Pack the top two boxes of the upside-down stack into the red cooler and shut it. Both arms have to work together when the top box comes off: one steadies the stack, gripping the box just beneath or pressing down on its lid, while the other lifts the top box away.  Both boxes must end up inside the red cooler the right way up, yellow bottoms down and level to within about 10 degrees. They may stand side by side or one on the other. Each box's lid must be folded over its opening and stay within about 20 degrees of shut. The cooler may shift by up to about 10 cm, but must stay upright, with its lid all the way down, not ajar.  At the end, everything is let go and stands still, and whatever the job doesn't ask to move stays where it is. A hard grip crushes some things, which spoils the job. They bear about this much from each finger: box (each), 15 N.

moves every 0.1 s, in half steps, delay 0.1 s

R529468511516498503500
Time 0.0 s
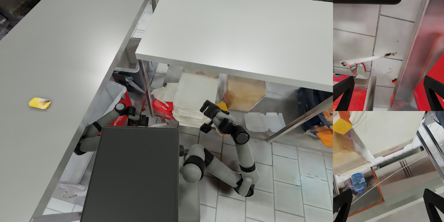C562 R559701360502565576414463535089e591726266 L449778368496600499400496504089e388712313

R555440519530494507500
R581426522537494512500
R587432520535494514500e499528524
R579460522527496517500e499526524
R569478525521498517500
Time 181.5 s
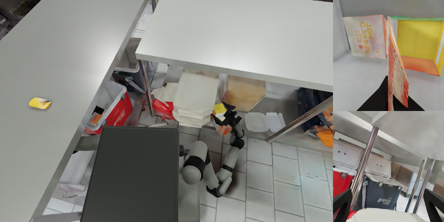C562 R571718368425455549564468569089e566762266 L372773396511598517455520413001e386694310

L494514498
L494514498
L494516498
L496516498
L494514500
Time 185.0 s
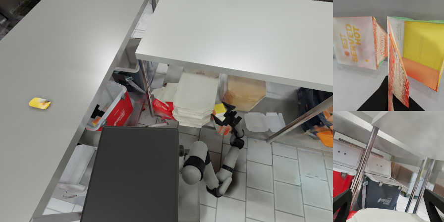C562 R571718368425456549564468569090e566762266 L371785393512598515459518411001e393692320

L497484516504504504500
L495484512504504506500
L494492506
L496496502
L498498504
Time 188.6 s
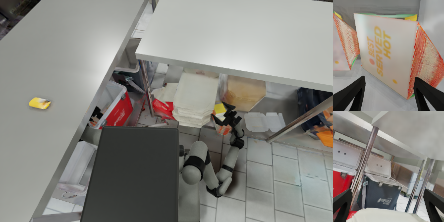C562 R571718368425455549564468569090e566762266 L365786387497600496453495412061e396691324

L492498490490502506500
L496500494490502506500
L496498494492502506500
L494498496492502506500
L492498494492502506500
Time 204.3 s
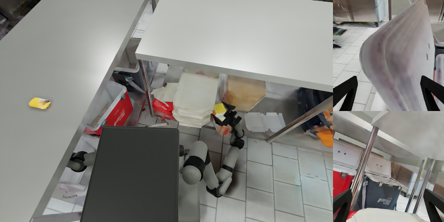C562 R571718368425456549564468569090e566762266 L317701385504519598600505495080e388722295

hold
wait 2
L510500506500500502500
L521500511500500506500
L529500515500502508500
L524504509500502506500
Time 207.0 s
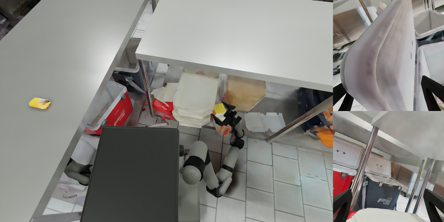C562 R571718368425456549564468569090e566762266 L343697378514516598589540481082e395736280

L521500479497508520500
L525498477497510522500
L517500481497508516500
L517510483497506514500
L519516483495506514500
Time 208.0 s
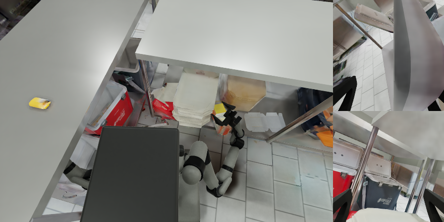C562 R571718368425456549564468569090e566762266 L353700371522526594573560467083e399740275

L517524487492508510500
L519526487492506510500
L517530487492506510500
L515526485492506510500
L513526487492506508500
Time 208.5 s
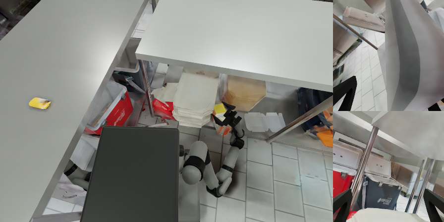C562 R571718368425456549564468569090e566762266 L358704369526531591566564460083e400742273

L515526487492506508500e512514495
L515528487492506508500e512514497
L515526489494506508500
L516524491494508508500
L518526491494508508500
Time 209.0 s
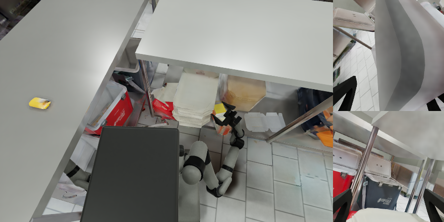C562 R571718368425456549564468569090e566762266 L362709367529537588559566453083e403744271

L514520493496506506500
L514522493496506506500
L516526493496506506500
L520530491494508506500
L520530491494508506500
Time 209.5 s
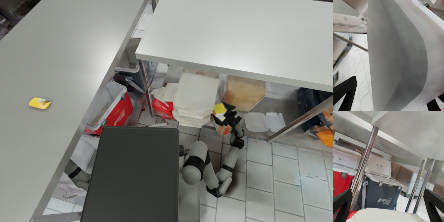C562 R571718368425456549564468569090e566762266 L366714366532540586553568449083e404745269

L518528493496508506500
L518528493496508508500
L516524493496508506500
L516526493498508506500
L516528493498508506500
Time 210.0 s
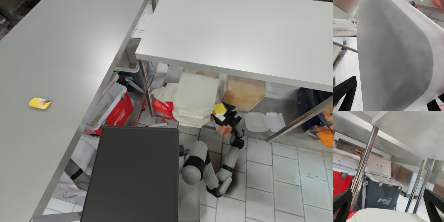C562 R571718368425456549564468569090e566762266 L370720364536543583546569444083e406747267

L516528491498510506500
L518528491500510506500
L516528491500510506500
L516526491500510506500
L514520493500508506500
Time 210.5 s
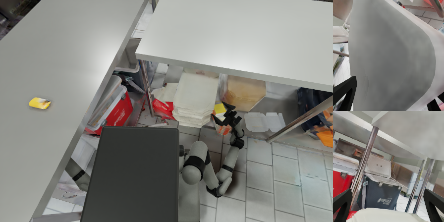C562 R571718368425456549564468569090e566762266 L374727363541545580538571441083e408748265

L507516486502508508500
L505516476505510514500
L503518472507512514500
L489508473504504508500
L479498475504498504500
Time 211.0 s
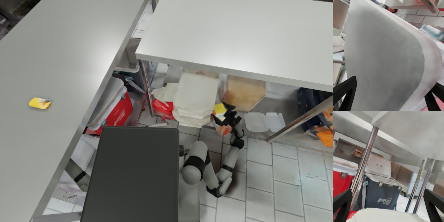C562 R571718368425456549564468569090e566762266 L377731360543546578526576441083e410749264

L475488475504494504500
L475484473504494506500
L475484475504494506500
L477486477504494504500
L479492479502494504500
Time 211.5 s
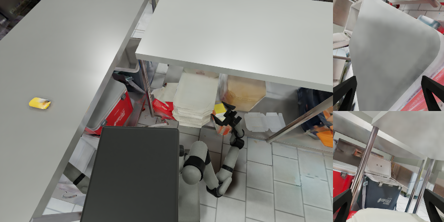C562 R571718368425456549564468569090e566762266 L372729355540545580525579444083e410749264

L487494485
L489488485
L489482483
L487474479e492484490
L489476483e490484490
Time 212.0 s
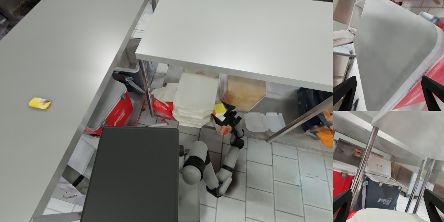C562 R571718368425456549564468569090e566762266 L369725351537543582525580446083e410749263

L489478483
L489480481
L491482482
L494492490
L496502494
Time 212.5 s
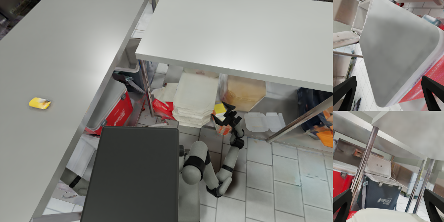C562 R571718368425456549564468569090e566762266 L368719349537543582525581446083e408746263

L496502494
L496504494
L496502494
L498502494
L498502496
hold
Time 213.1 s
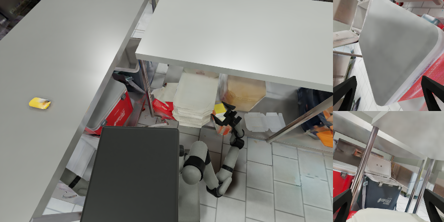C562 R571718368425456549564468569090e566762266 L367719348537544582525580446083e408746263

hold
hold
hold
hold
hold
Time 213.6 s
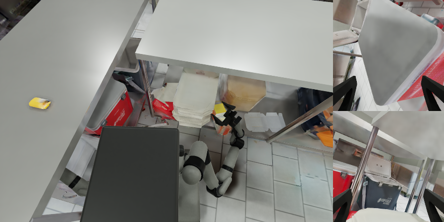C562 R571718368425456549564468569090e566762266 L367720348537544582525580445083e408746263

hold
hold
hold
hold
hold
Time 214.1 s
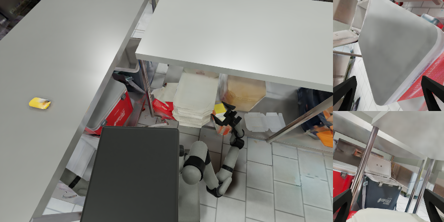C562 R571718368425456549564468569090e566762266 L367720348537544582525580445083e408746263

hold
hold
hold
hold
hold
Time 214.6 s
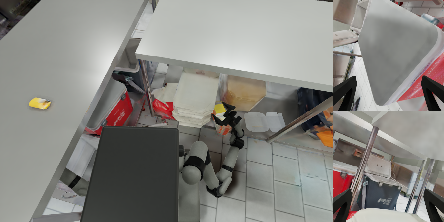C562 R571718368425456549564468569090e566762266 L367720348537544582525580445083e408746263

done
